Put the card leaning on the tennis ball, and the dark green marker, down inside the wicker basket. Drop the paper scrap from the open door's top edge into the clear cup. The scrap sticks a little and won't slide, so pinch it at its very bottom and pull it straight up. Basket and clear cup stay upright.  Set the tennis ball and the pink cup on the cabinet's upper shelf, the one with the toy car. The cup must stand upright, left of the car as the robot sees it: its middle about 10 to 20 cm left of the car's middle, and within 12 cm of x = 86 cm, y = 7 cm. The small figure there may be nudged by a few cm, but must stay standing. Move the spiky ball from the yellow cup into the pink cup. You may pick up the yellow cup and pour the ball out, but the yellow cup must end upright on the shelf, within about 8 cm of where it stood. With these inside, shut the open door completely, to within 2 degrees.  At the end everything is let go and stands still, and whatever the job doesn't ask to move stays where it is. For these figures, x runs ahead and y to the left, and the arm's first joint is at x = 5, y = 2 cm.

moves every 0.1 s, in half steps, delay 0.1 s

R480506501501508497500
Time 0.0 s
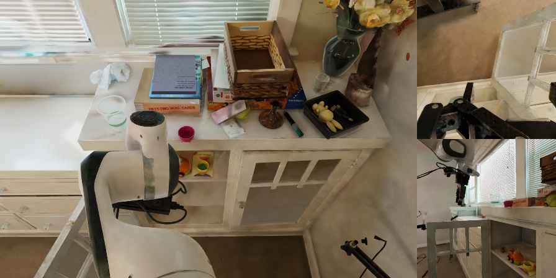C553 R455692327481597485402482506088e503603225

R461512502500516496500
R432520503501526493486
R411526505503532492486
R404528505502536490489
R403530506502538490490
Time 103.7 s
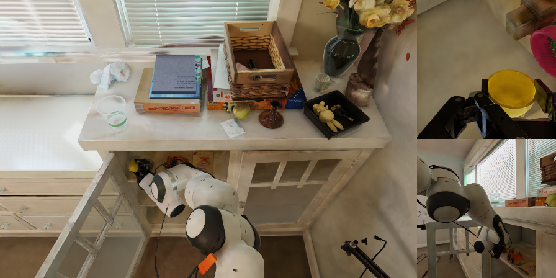C553 R416771415437524573481587455057e512680306

hold
hold
hold
hold
hold
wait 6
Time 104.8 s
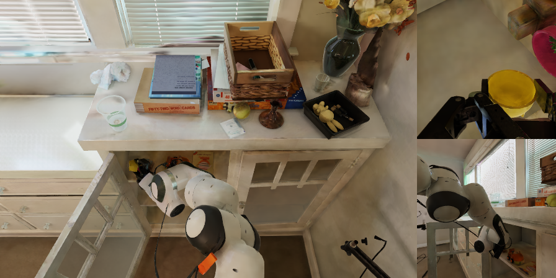C553 R417770416437524573481587455057e512679306

hold
hold
hold
hold
hold
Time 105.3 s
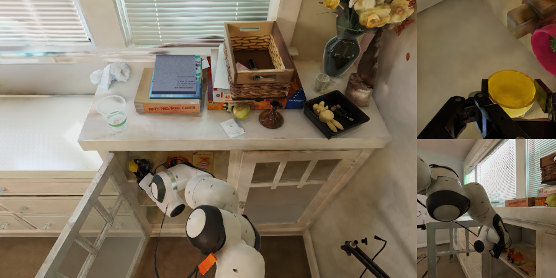C553 R417770415436525573482587455057e512679306

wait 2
R498498501506500495490
R496498500510498488490
R493498499521492476490
R488496499529488468490
R484492499535486462490
R482490500538486461490
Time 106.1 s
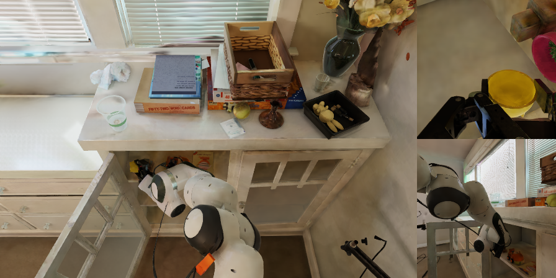C553 R417771415437526573496593463057e511677306

R481490498540486460490
R481492498540486460490
R482494496539486458490
R484494495539484458490
R497494495539486458490
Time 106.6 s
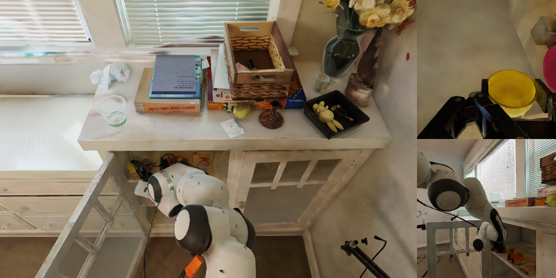C553 R416770415437526573523596485057e506672305

R511492495537486457490
R541490493532490457490
R564486490529492456490
R551486490521494470490
R558484487517496471490
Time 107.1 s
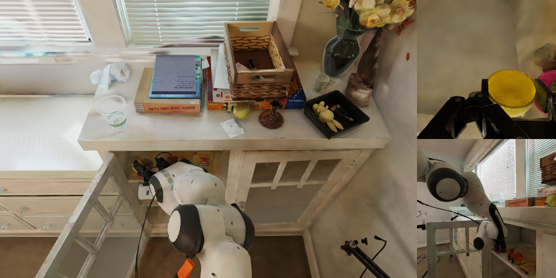C553 R424768415440529575548588504057e505665304

R563484482517496471490
R560490481515496472490
R571490480515496472490
R576490482516496470490
R567490482515498472490
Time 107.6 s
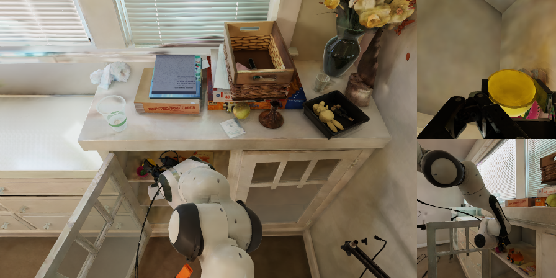C553 R438765415445534577563577511057e507656301

R569492481515498472490
R570492478517496471490
R561496478515496472490
R568498479515496472490
R570500478516496470490
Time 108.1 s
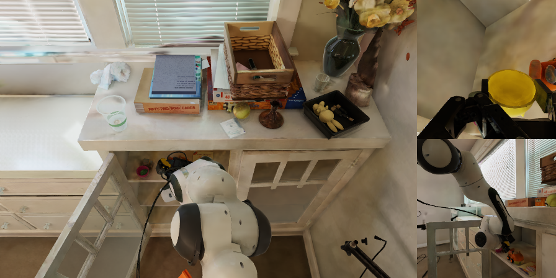C553 R453764414452537579576563516057e509650298

R562502480515496472490
R563502479515496472490
R566502480516496470490
R557504480515494472490
R563508484515494472490
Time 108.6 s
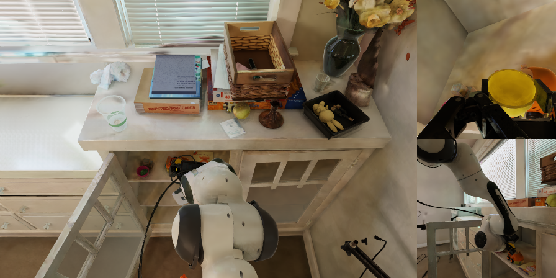C553 R471763412460540583587544521057e511644295

R565512487516494470490
R551514490513496473490
R548526503514496470490
R547538514517494467490
R527538513514494475490
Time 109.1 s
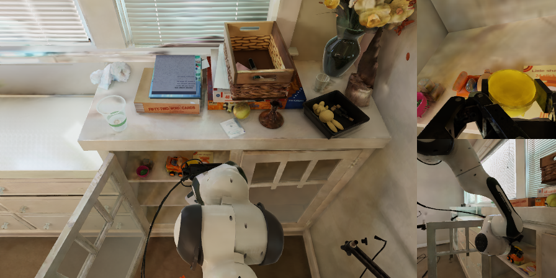C553 R486763412467540586594525524057e513642294

R522554527513494473490
R515570539513494471490
R505572542510494475490
R503580546509494478490
R500582545510494479490
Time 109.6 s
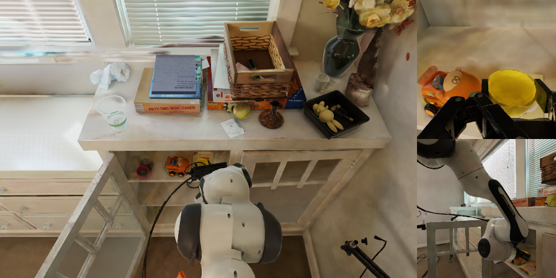C553 R494767416473539588596509526057e512645296

R498576541510496484490
R491578536506496490490
R483574529504496494490
R478566522503496496490
R476562519
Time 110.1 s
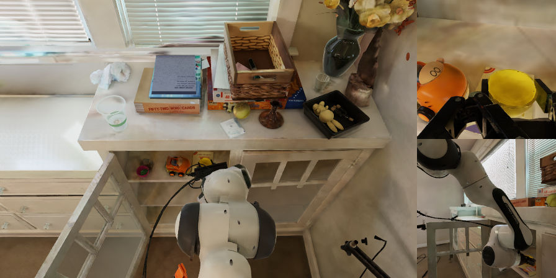C553 R498774421475538589597501526057e512653300

R475558517
R477558516e510560520
R477558516e513558518
R478558513
R478558513
